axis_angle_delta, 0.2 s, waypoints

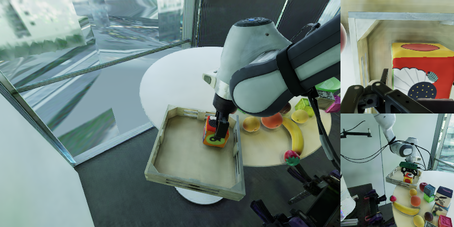R 529 110 64, 0 0 -100, -71 71 0, 88. Camera 315 448 518, 58 -38 -72, -55 -84 0

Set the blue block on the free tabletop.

position: -0.1 -0.1 1.3; rotation: -0.37 0.92 0.15 0.1
